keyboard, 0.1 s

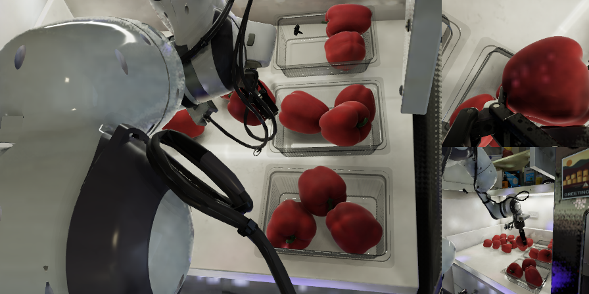R -74 712 601, 21 96 17, -46 -6 89, 78. Camera 848, -17 80 57, 98 21 0

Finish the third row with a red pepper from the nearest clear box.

> a9 f8 w6 i2 e2 l1 x40
